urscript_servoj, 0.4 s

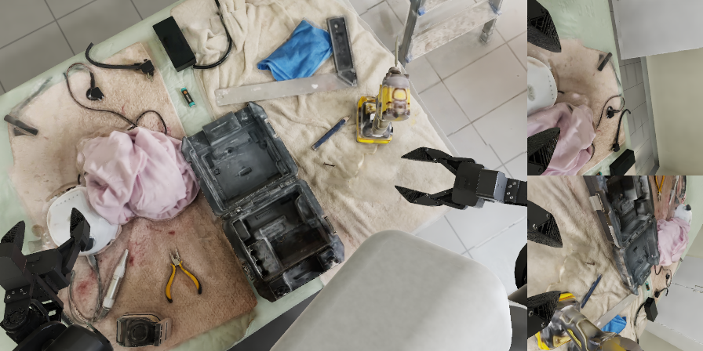R joints 53 -23 -21 -105 0 -21 41, 216 -309 100, 65 51 -56, 71 -68 20, 56. L joints 6 7 19 -117 -13 47 -43, 494 325 170, 80 -24 -55, -29 -96 1, 92. Camera 196 35 1076, 16 -10 -98, -52 -86 0
servoj([0.9302, -0.4085, -0.3697, -1.8397, -0.0079, -0.3646, 0.7151]) # right
rq_move(100) # right
servoj([0.1070, 0.1139, 0.3272, -2.0388, -0.2272, 0.8158, -0.7521]) # left
rq_move(0) # left

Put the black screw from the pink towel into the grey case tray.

servoj([0.9245, -0.4102, -0.2332, -2.2422, 0.3281, 0.1810, 0.6982]) # right
rq_move(136) # right
